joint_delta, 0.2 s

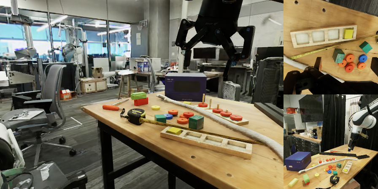R joints 3 -21 -19 -142 10 124 -32, 431 -74 182, 9 23 -97, -22 95 21, 82. Camera 58 -288 220, 64 74 -21, 75 -66 -1

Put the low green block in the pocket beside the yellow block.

R514514513502494505487499
